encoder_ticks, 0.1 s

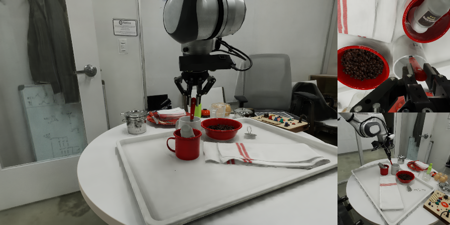R joints -113 -36 125 -119 32 149 22, 626 126 178, 25 -13 -96, 45 89 -1, 18. Camera 117 497 310, 85 -46 -26, -48 -87 -3
766,1644,3475,700,2413,3743,2297,18

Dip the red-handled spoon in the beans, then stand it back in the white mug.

751,1625,3484,721,2422,3740,2297,45
